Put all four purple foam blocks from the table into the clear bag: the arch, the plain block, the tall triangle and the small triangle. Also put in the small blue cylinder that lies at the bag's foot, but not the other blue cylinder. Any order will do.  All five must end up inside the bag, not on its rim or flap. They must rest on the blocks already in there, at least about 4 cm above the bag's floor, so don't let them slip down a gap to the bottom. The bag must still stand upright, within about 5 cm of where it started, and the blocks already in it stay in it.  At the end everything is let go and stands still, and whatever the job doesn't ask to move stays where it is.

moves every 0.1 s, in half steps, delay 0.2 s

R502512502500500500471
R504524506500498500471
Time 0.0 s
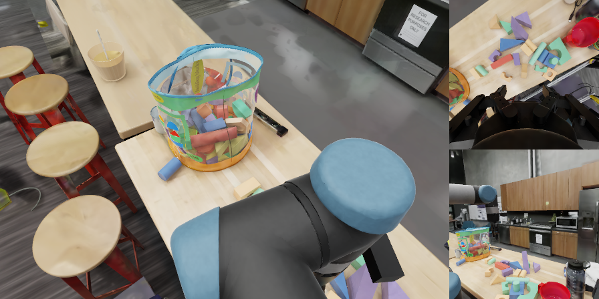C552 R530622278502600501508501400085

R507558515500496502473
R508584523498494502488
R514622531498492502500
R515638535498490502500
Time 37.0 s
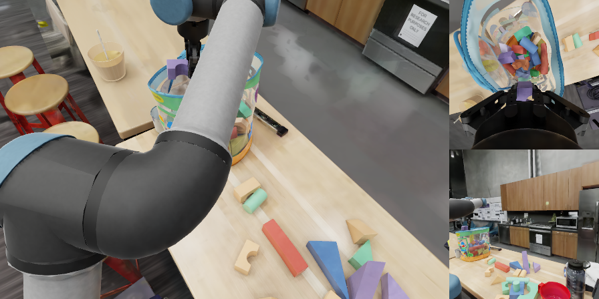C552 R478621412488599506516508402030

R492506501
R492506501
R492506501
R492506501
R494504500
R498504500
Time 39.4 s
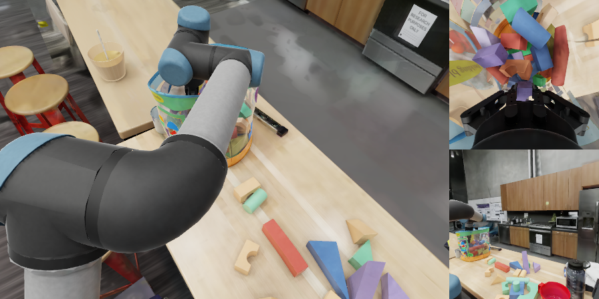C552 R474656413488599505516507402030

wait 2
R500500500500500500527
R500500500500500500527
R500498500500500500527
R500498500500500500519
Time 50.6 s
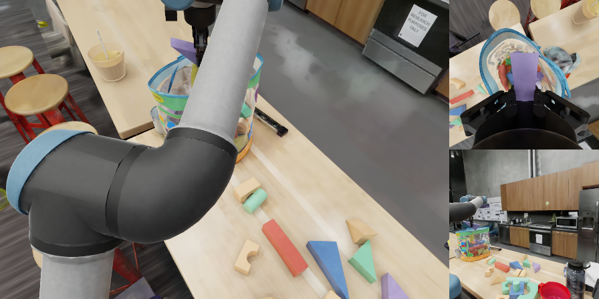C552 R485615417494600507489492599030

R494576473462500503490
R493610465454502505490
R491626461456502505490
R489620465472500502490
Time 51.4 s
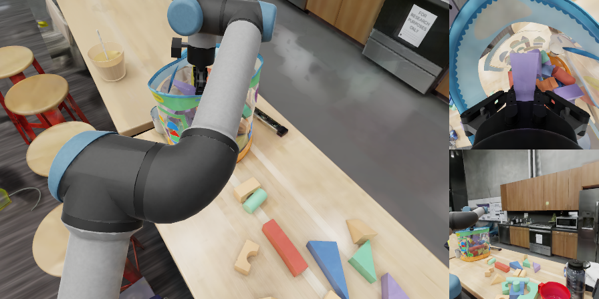C552 R482647408491596473490526596030

R496512494
R498502496
R500494498
R500488500
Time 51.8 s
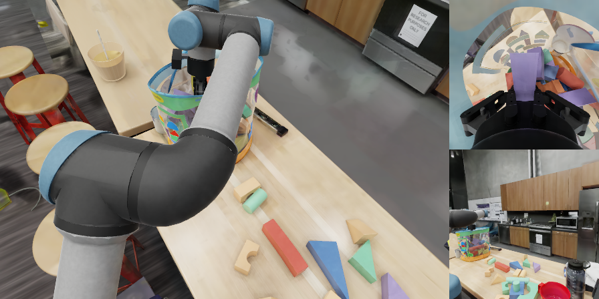C552 R482653406490596473490526596030

R500488500
R500492500
R500490500
R500492500
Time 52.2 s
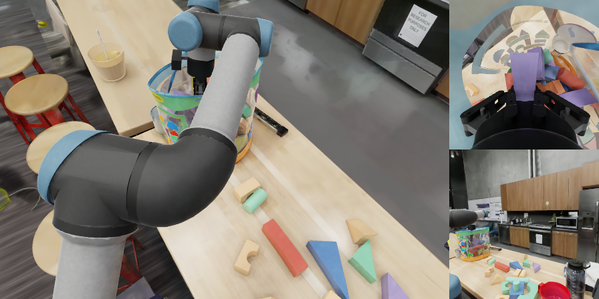C552 R481653406490596473490526596030

R500494500
hold
hold
hold
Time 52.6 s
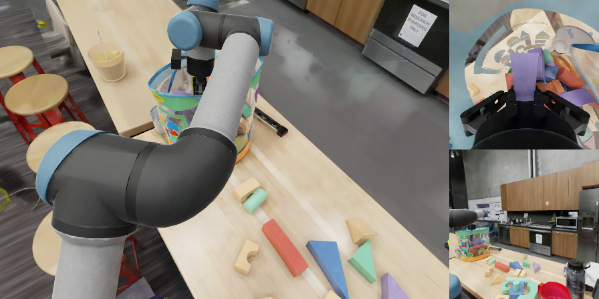C552 R481652406491596474490525596030

hold
R500500500500500500527
R500498500500500500527
R502498500500500500527
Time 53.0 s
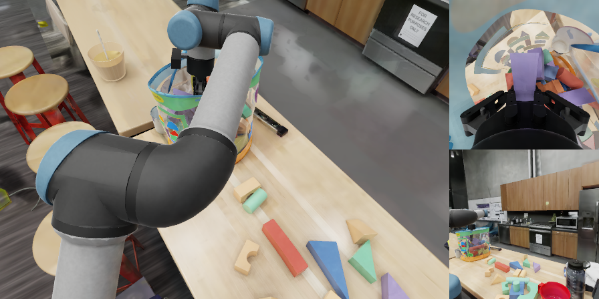C552 R481652406491596474490525596030

R502498500500500500520
R502488504504500500508
R504478506508500499500
R507442517516500499500
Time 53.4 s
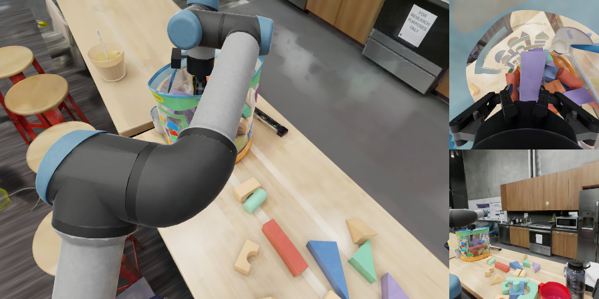C552 R481651406491596474490525596057

R510416525524500498500
R518378533534500498500
R523360536542500497500
R541364517542498497500
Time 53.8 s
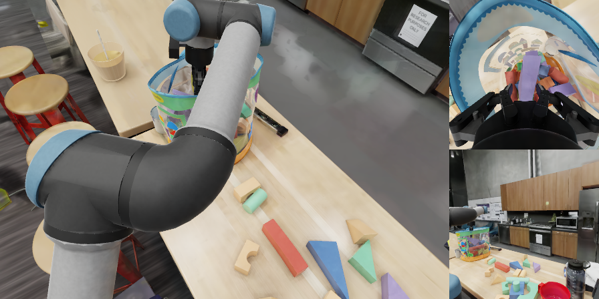C552 R482641409491598485490515598057

R554382498540496497500
R577416460524488498500
R589438436510478497500
R605472407498474494500
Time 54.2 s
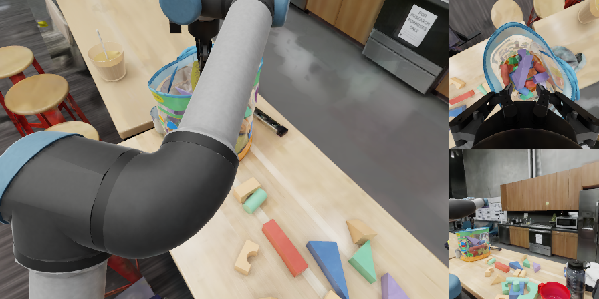C552 R488618412493599509487490599057

R614492394498474494500
R619516382498478496500
R619526384500480498500
R615540384498476496500
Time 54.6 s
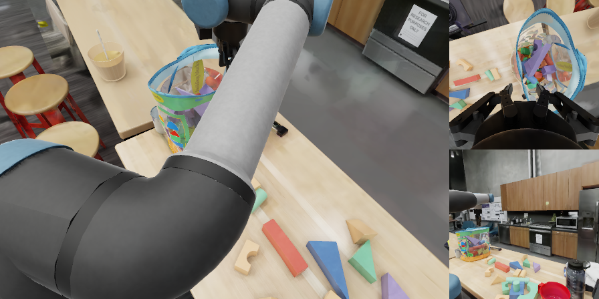C552 R505613396494599510472489595057

R614546388498470494500
R612556388498466494500
R612560390498468496500
R610564390498470496500
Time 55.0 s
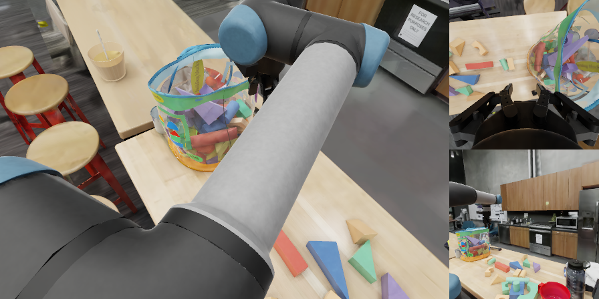C552 R524620376495600508456491589057

R608566392498472496500
R608568392498472496500
R608568392498474496500
R608568390498474496500
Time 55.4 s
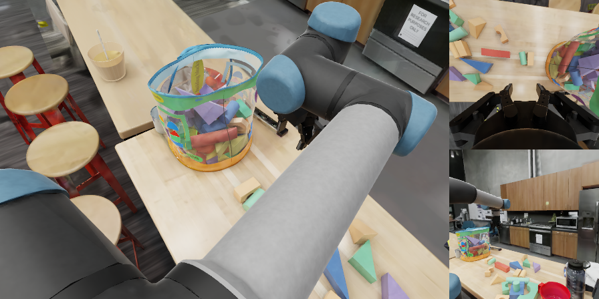C552 R543631357496600506439493579057

R606568389498474498500
R606568389496472498500
R606568389496472498500
R606572389496472496500
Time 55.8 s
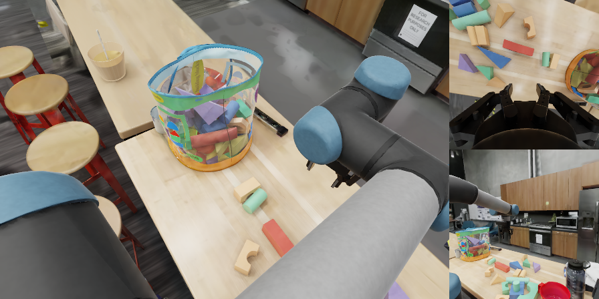C552 R561643338497600505426495567057

R606574389498474498500
R606576389496474498500
R607576387496474500500
R605576387496472500500
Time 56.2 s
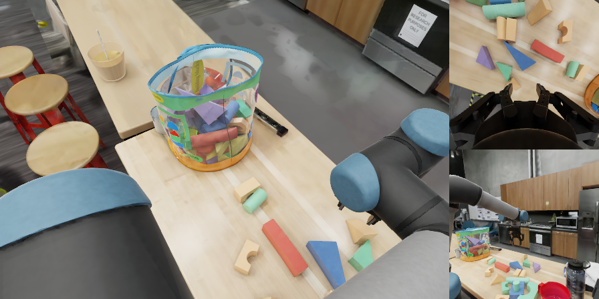C552 R579654319499600503415497553057

R602576389496474500500
R590568400496476500500
R579562412496480500500
R555544438498486500500
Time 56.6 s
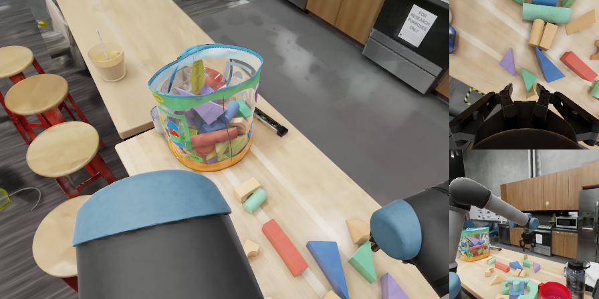C552 R598666300500600501407500538057

R539534457498492500500
R518518479
R509514487
R505508492
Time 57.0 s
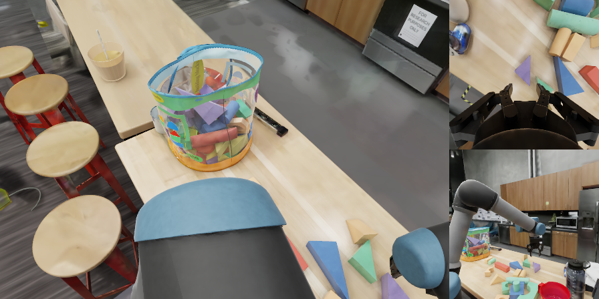C552 R607672291501600500404501529057

R505508492
R502506494
hold
hold
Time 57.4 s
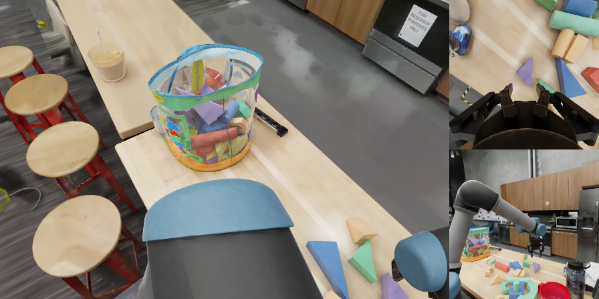C552 R607673290500600500404500529057

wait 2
R498508494500500502515
R497516488500500502515
R494540477502500502513
R490556469
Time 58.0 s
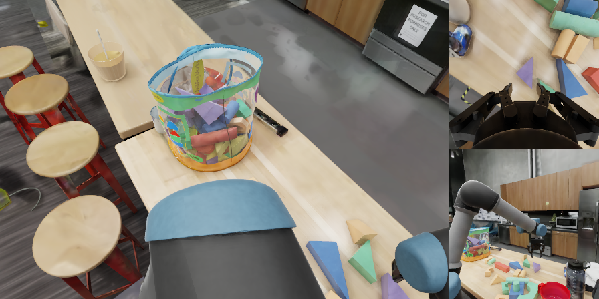C552 R607674289500600500404500530065

R490566475
R493564485
R496556498
R498550498
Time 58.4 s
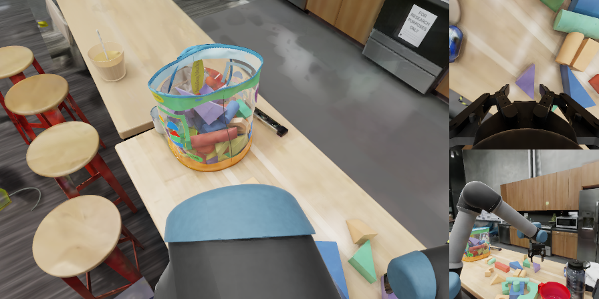C552 R606683284500600500404499530071

R498538500
R498534500
R498520502
R498510502
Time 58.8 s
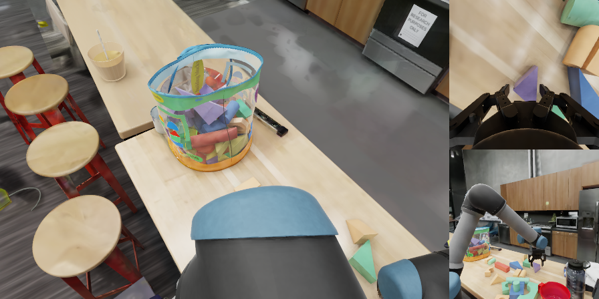C552 R606691284500600500404499530071

hold
hold
hold
R500500502500502500460
R500498500500502500460
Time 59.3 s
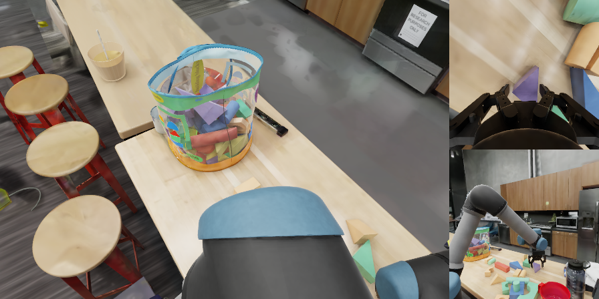C552 R606693284499600500405499530071

R500498500500500500460
R500498500500500500460
R500484500500500500460
R500472500500500500460
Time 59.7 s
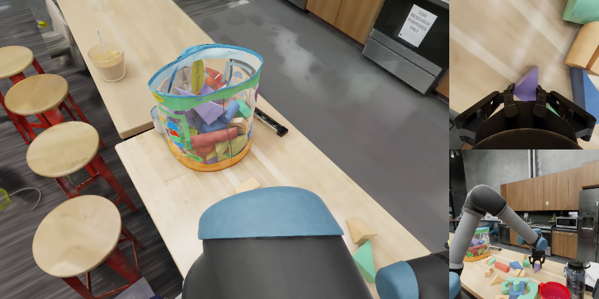C552 R606693284499600500405499530045

R496432506500500500460
R493404512
R475388536
R458396555502504498490
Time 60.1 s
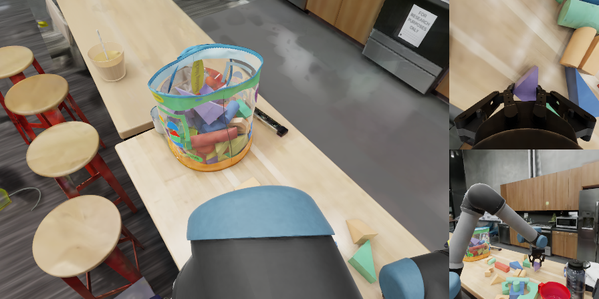C552 R605687284498600500405498530045

R429408589502508498490
R416416604504510498490
R403422621504510498490
R403422621506510498490
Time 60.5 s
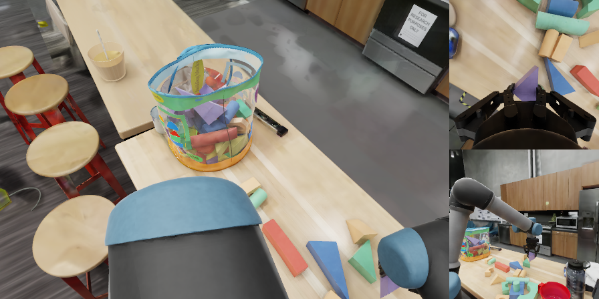C552 R597670294498600501406498534045

R401422621504510498490
R401422621504510498490
R401422621504510498490
R401422621506510500490
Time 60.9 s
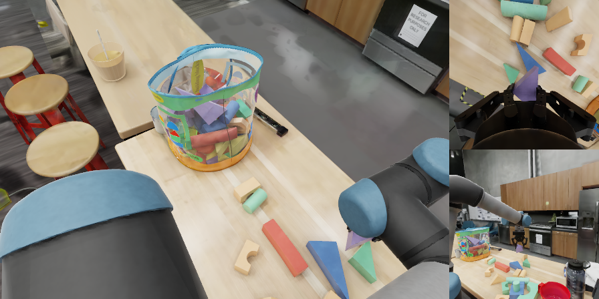C552 R579658315499600504408497540045

R399422621506510500490
R399424619504510500490
R399424619504510498490
R399424619504508500490
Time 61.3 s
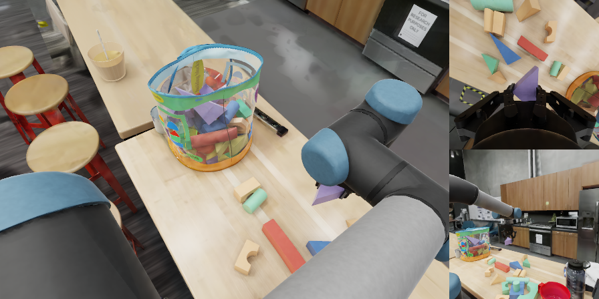C552 R562645336498600506411496546045

R397426621506508500490
R397428621504510500490
R397430619504510500490
R397430619504510500490
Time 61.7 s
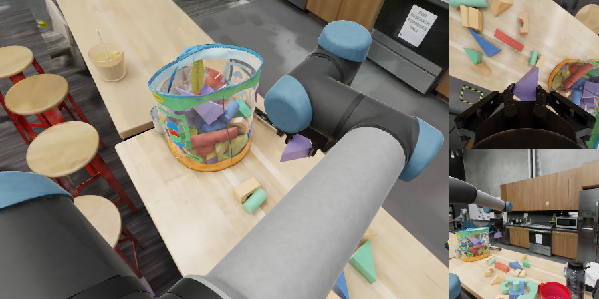C552 R544632357499600509414494552045

R397432619504510502490
R397434621504512502490
R395444623504512502490
R393450624506512502490
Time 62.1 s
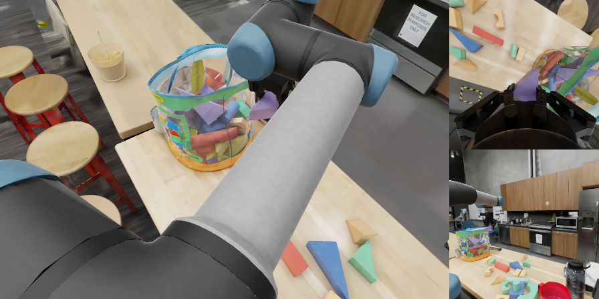C552 R527620378499599511418493557045

R388466626504510500490
R388476626504508500490
R388506626502508500490
R393524624504510502490
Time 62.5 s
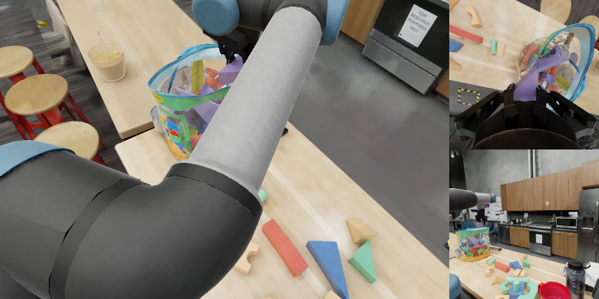C552 R508611401499599515423490563045

R412554600496508502490
R432570575492504501490
R463568541488500501490
R478552522492500501490
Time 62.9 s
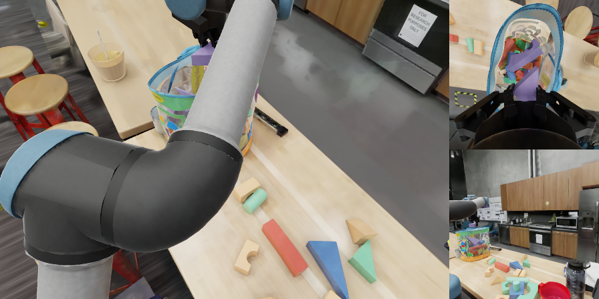C552 R491616421499599515427489567045

R492526505
R492512501
R494502502
R494500502
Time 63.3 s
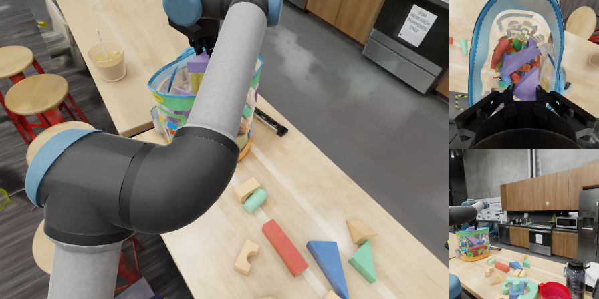C552 R488624425498599510427492568045

R494500502
R496502500
hold
hold
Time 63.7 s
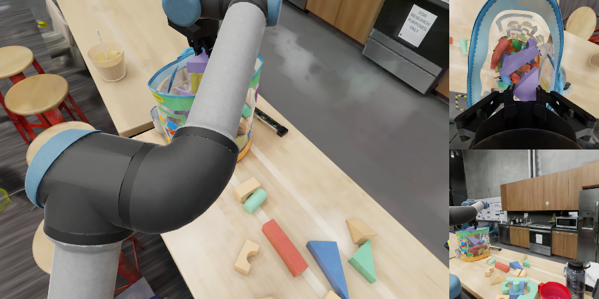C552 R488625425498599510427492568045

hold
hold
R498510500
R498522500
R496554502498498500490
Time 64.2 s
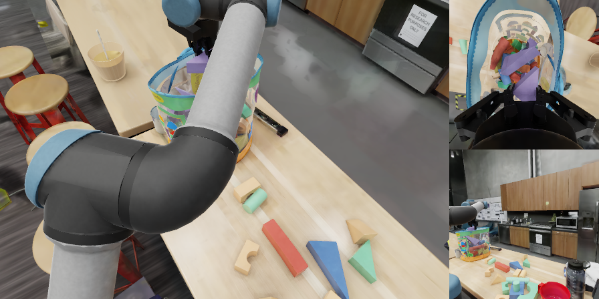C552 R488625425498599510427492568045

R496576502496498500490
R496598506
R496608506
R497592508
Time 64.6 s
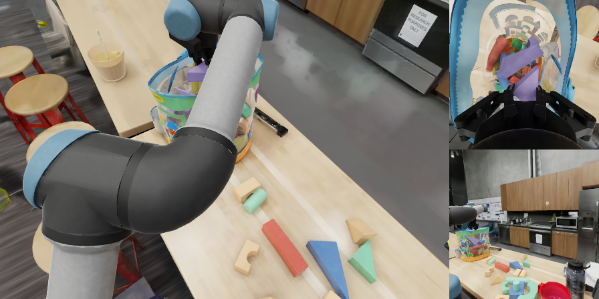C552 R487635425498600508426493567045

R498570504
R500542504
R500534502
R500520502
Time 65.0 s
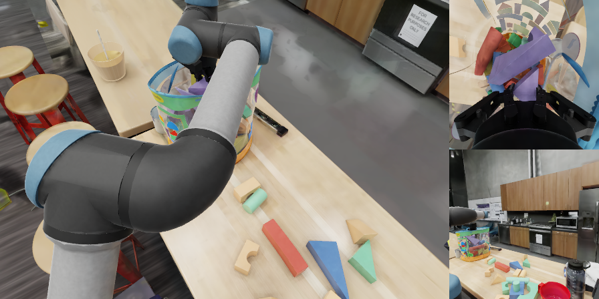C552 R487650426498600508426493567045

R500512500
R500506498
R500506498
R500506500
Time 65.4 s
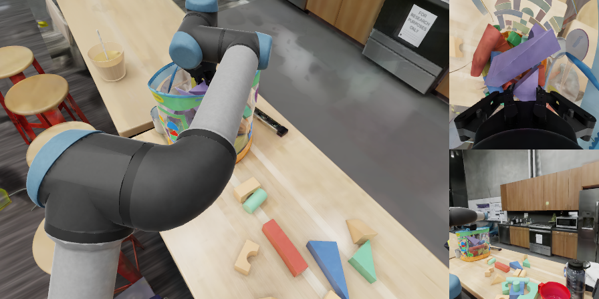C552 R487652427498600508426493567045

hold
hold
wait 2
R500500500500500500540
R500500500500500500540
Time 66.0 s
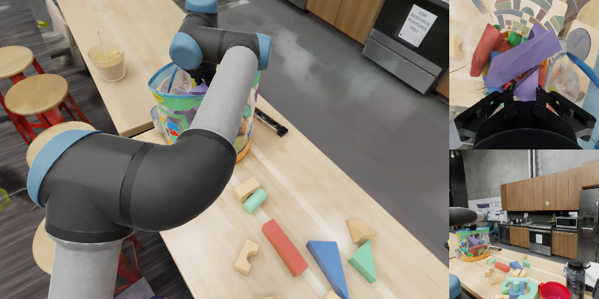C552 R487653427498600508426493567045

R500500498500500500540
R500498498500500500533
R500486498500500500520
R500470498500500500508
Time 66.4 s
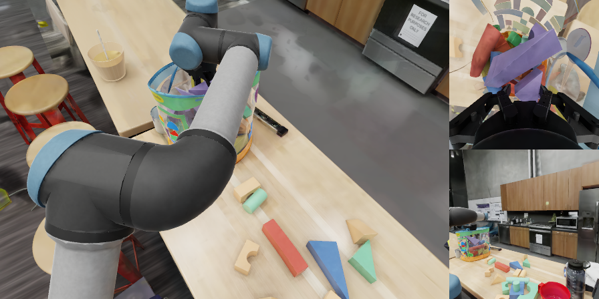C552 R487653426498600508426493567071

R501432492
R499402486
R496362474
R495344466
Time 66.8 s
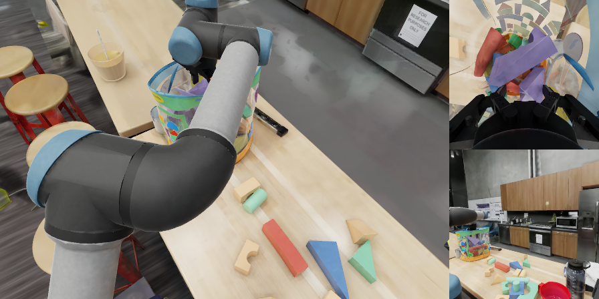C552 R486648426498600507426494567085

R493348459
R493366461
R494408469
R497432480
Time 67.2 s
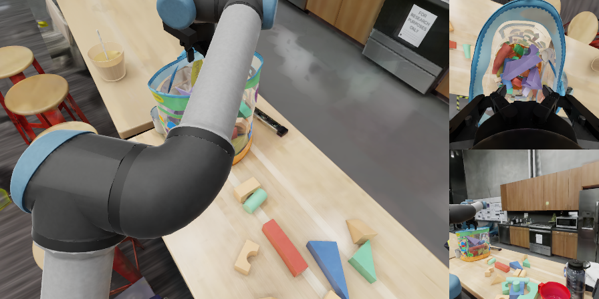C552 R485624420498600507426494567085

R499466490
R500476494
R500488496
R500488498
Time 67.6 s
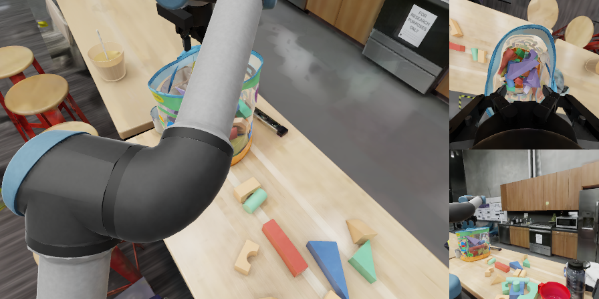C552 R484615417498600507426494567085

R500488498
R502488498
R500494498
hold
hold
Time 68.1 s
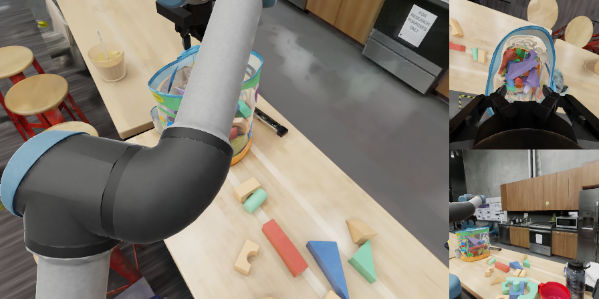C552 R484613417498600508426494567085

hold
hold
hold
hold
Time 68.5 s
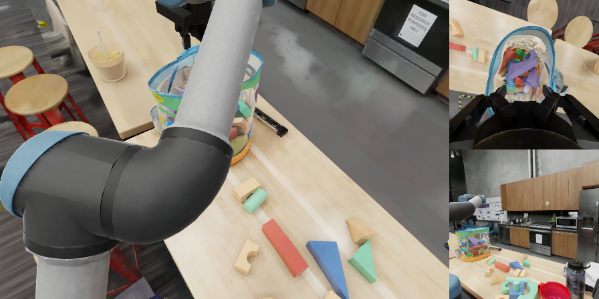C552 R484613417498600508426494567085

hold
hold
hold
hold
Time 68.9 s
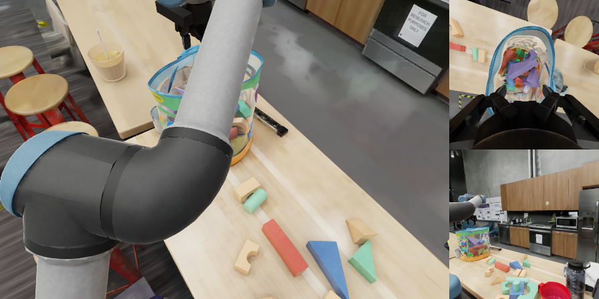C552 R484613417498600508426494567085

hold
hold
hold
hold
